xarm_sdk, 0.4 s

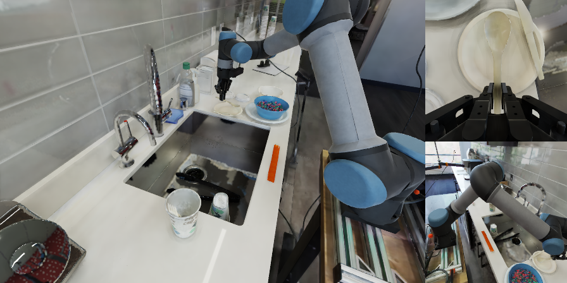R 627 -399 67, -1 1 -100, 22 97 0, 10. Camera 306 551 532, 28 -74 -61, -92 -39 5
arm.set_servo_cartesian([627.1, -399.1, 67.0, 179.8, -0.5, 167.0])
arm.set_gripper_position(100)

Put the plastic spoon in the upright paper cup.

arm.set_servo_cartesian([627.3, -399.0, 68.6, 179.8, -0.4, 167.1])
arm.set_gripper_position(5)
